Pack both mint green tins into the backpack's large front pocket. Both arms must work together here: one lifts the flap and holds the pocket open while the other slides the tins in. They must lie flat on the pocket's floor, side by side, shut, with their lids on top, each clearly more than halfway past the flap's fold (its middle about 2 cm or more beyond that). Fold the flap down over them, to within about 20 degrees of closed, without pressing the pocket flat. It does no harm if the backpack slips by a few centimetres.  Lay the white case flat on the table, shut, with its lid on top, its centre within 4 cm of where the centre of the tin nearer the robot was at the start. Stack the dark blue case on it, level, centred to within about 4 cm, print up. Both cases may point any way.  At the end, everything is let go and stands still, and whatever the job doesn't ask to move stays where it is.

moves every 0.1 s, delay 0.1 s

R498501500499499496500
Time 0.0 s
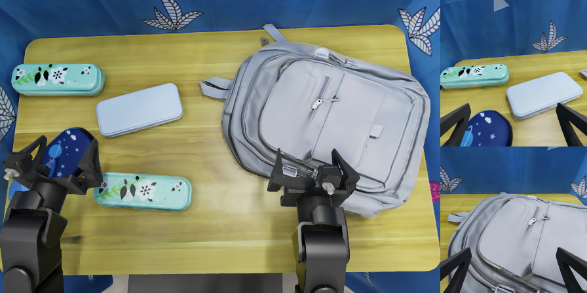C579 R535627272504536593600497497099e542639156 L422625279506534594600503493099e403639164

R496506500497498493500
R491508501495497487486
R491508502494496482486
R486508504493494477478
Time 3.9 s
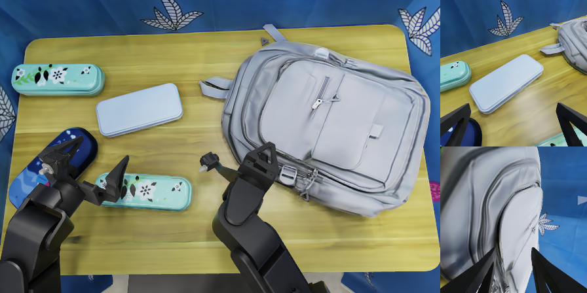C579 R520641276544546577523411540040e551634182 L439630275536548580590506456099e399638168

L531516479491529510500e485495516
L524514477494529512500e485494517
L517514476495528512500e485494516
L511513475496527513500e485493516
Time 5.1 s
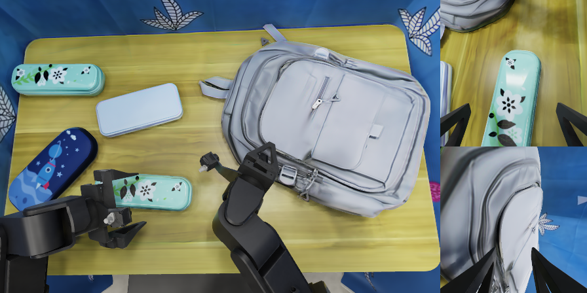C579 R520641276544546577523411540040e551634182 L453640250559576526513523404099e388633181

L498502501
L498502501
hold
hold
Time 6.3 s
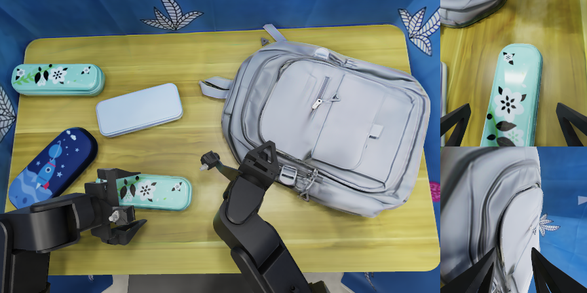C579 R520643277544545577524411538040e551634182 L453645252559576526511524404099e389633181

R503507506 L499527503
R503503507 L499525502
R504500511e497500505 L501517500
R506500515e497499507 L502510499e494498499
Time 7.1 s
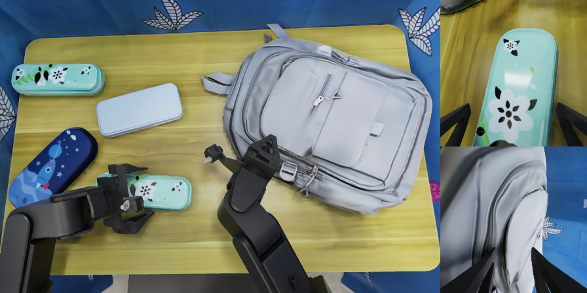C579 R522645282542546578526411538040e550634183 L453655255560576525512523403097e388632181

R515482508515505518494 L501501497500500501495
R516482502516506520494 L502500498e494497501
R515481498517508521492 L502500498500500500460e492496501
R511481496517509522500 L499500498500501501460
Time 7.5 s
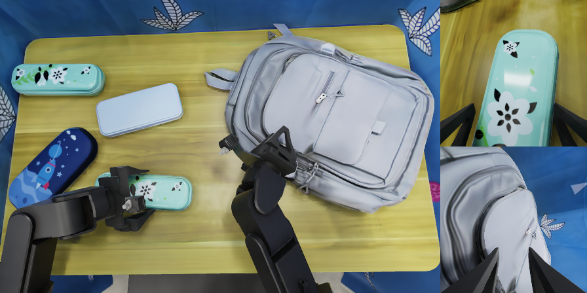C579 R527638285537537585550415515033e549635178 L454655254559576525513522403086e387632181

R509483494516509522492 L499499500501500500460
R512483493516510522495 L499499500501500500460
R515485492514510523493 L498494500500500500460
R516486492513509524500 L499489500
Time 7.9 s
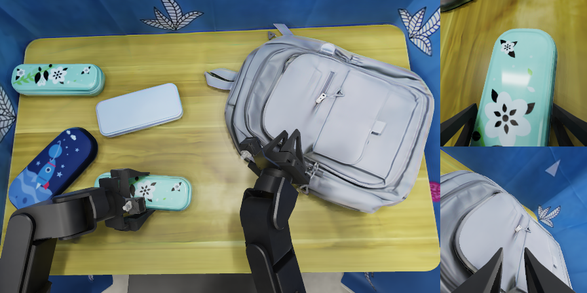C579 R531632283538527588574434488023e542638170 L454655254559577525512522403083e386631182

R518486492512507525493 L501465501
R519486492511506526495 L503442502
R521487491510506525492 L502453508506501500490
R520489491510506525495 L502478506506502500490
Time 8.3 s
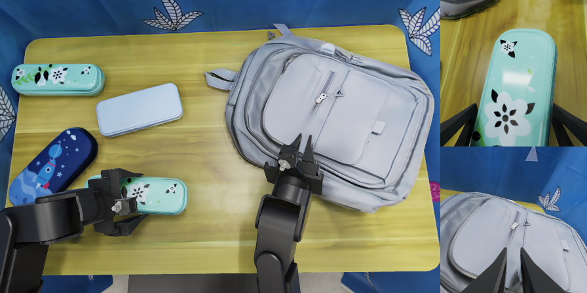C579 R537629279536527589591469472014e536640165 L453643253559577523513519403083e383629185

R520492491510505524495 L503499500e493495503
R519495491510505524500e500500488 L503500499e492495502
R514495493506504513494e504500493
R506495497 L501497501
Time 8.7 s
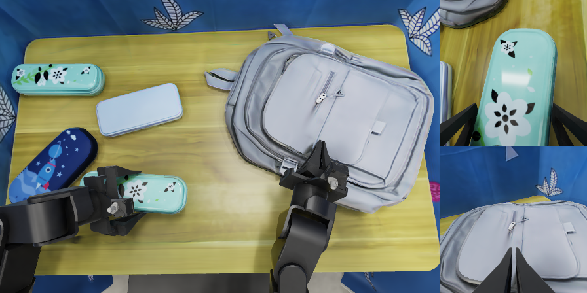C579 R543628276533526591593507465002e533640161 L453641254559577524511521403083e380627187

R504494500 L502497501
R504495500 L501498501
R504495500 L501498501
R504495500 L500498501
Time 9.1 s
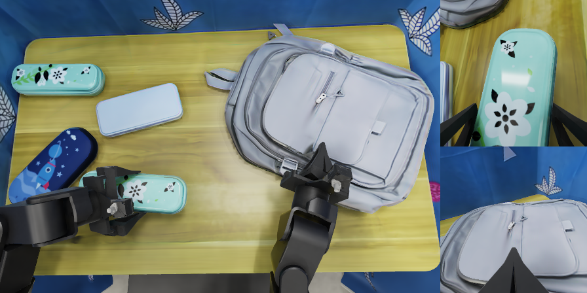C579 R544628276533526591593508464000e533640160 L453641254559577524511522403083e380627187

R503496501
R505488500502500502500
R507480499503500505500
R509472498505500508500
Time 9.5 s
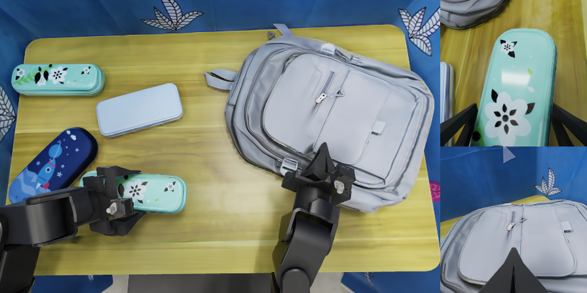C579 R545626275532526591593510464000e533640160 L454640254559577525512522403083e380627187

R509472499506500509500
R511476499507500511500
R513481499508500513500e508499502 Le494496502
R515486498508501513500e508499498 Le493495502
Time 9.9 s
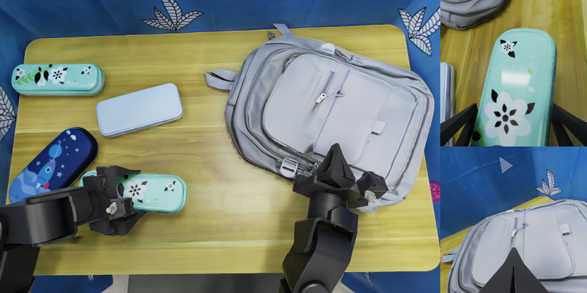C579 R547619273528525593590528466000e534640160 L454640254560576525512522403083e380627188

R515490497507501512500 L498501500
R509494498504501507500
R504497499
hold
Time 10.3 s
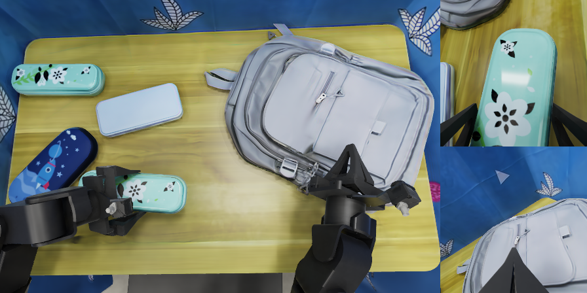C579 R552616272526521594585542468000e535640159 L453640254559577524511522403083e378626188

hold
hold
hold
hold
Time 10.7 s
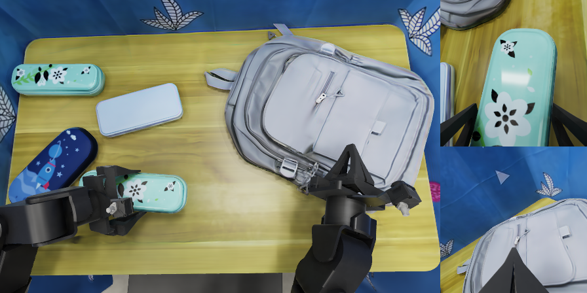C579 R552616272526520595585542468000e536640159 L454640254559577525512522403083e378626188

hold
R497502501499498497514
R494504501497497493506
R491508502494495485507
R486514503491493481500
R483519503489491476507
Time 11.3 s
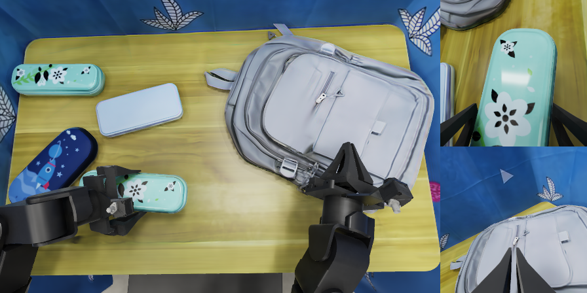C579 R550615273525521595591528470005e539640159 L454640254559577525512522403083e378626188

R480524504487490473507
R479526504486489472510
R479525505486489472507
R481522506487489472510
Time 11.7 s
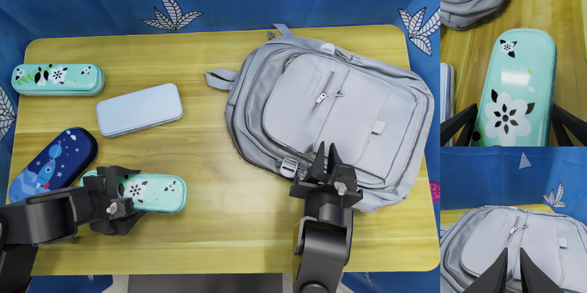C579 R542621274523528593597487480015e548637160 L454640254559577525512522403083e378626188

R480520507487489472507
R481516509488490471510
R480515509489489471507
R481517508489489471510
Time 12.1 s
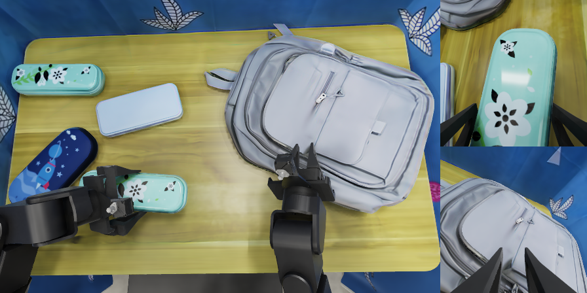C579 R534628275523538590585447500026e557634166 L454640254559577525512522403083e378626188

R483517508489490471507
R483516508489490472509
R483515508489490472506
R486513508490491475500
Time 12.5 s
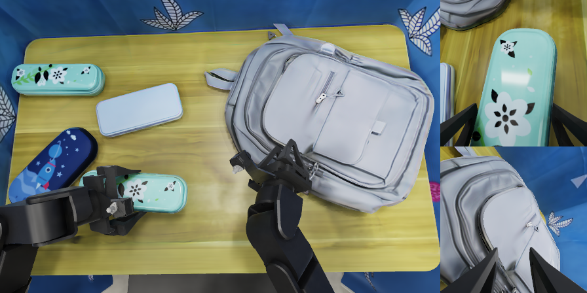C579 R526635277528544585552418526039e562630177 L454640254559577525512522403083e378626188

R487512508491492478500
R489511508492493478500
R489512507492493478500
R495507506496496487500
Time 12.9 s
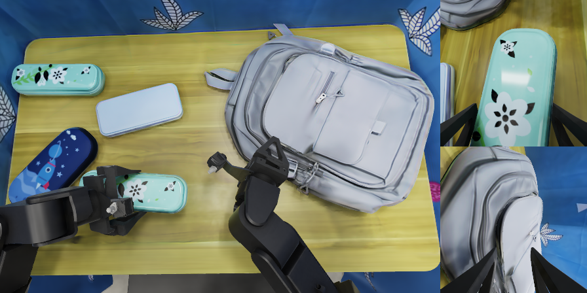C579 R521639279532547582526412540039e563628185 L454640254559577525512522403083e378626188

R500503505499499495500
R503501504
R503501504
R502501504
R502501504
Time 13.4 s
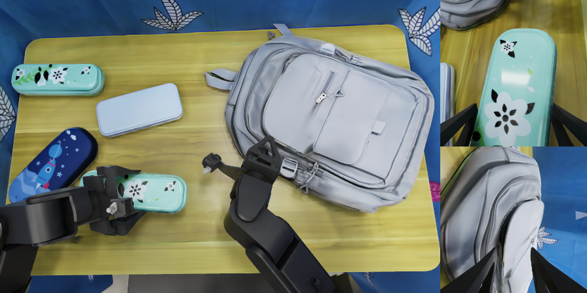C579 R519641279533547582519412543039e563627188 L454640254559577525512522403083e378626188

R502501503
hold
hold
hold
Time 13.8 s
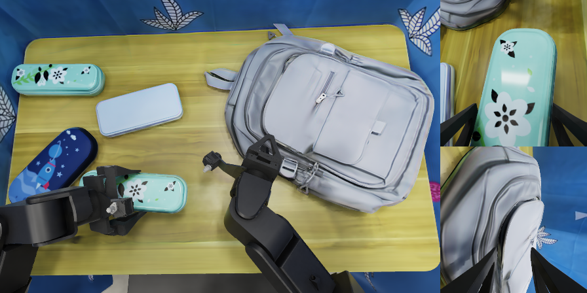C579 R520641280533547582518412543039e563627189 L454640254559577525512522403083e378626188

hold
R503506502
R504513504
R505515504
R504513503
R503507505
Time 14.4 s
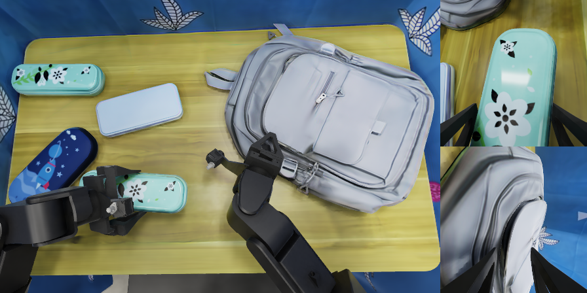C579 R521644282534546582518411543039e563627189 L454640254559577525512522403082e378626188

R503503506
R502500505
R501500503
hold
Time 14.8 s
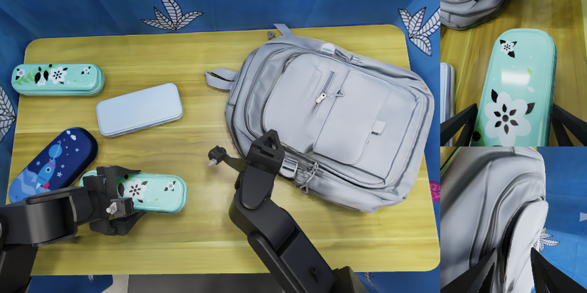C579 R522645284534546582517411543039e563626190 L454640254559577525512522403082e378626188

hold
R502500505
R504500509
R506499512
R507499511
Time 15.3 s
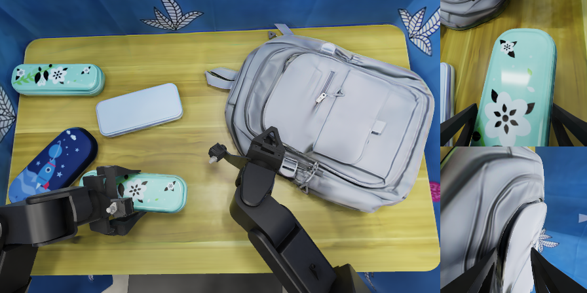C579 R522645286533546582517411543039e563626191 L454640254559577525512522403082e378626188

R510493510507503509500
R512487508514505518500
R515486501515508521495
R513491494515509521495
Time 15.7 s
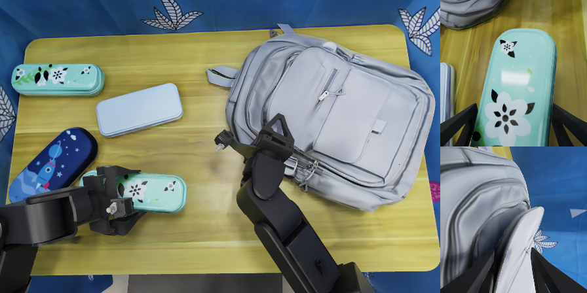C579 R525639291530538588532410528038e563626190 L454640254559577525512522403082e378626188

R510489493515511523492
R508488492515512524495
R505488490514512525492
R506490488513513526495
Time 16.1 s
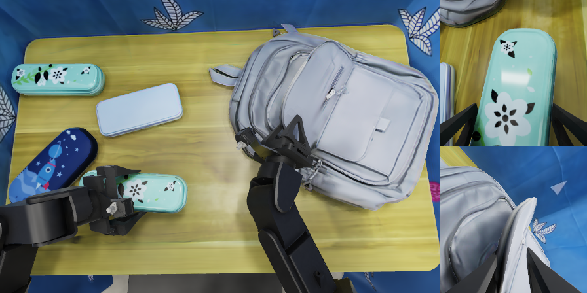C579 R532633290535524591559419499028e559631181 L454640254559577525512522403082e378626188

R507490487512512527493
R508490487511510528500
R512490487510509529493
R514490486509509530500
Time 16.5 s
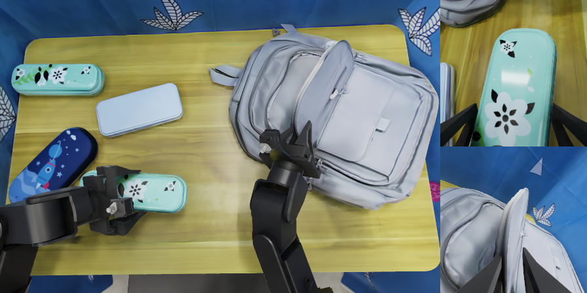C579 R538628286540521589583452474018e549636175 L454640254559577525512522403082e378626188

R514491486509508529492
R513493486509506529495
R514497485509505528495
R516498484509505527500
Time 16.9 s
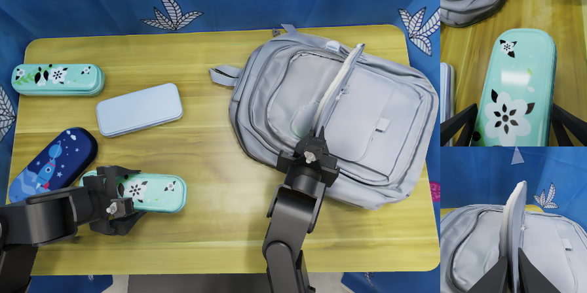C579 R543626283538524589592486464009e544638171 L454640254559577525512522403082e378626188

R509500487505504516493
R501501492501502506494
R493501496500500503495
R493501496501500503500
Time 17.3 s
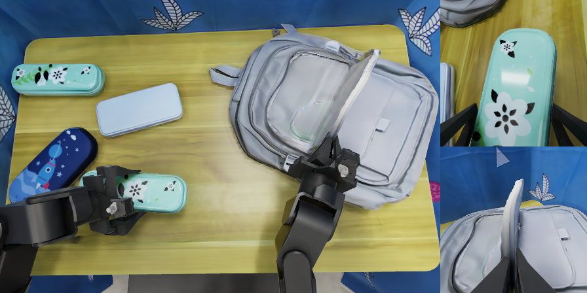C579 R548626280538524589591504460005e542639167 L454640254559577525512522403082e378626188

R493501496501499503500
R495493495502499506496
R499483494503500508496
R503475495505500510496
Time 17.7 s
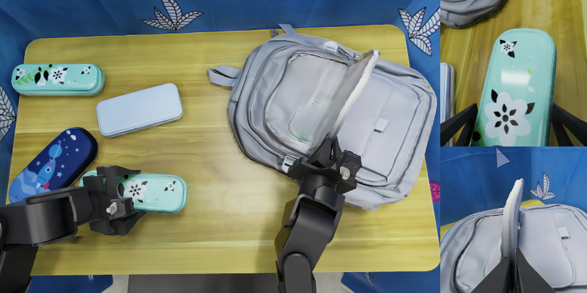C579 R548624279537525590591509460005e541639166 L454640254559577525512522403082e378626188

R505473496506500511496
R508478495507500512496
R510483495509500514496
R511488494509501514496
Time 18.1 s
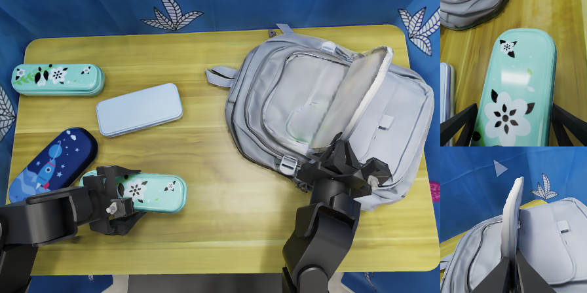C579 R550618278532524591589526462005e541639166 L454640254559577525512522403082e378626188

R511490493508501514496
R506493489505498508496
R501496487502496502496
R499498484500494500496
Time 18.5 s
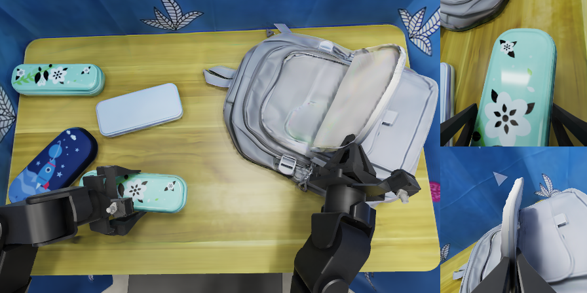C579 R552616275526521594585542467005e540639162 L454640254559577525512522403082e378626188

R501497485501494499496
R504496490501497498496
R506496494
R506495498
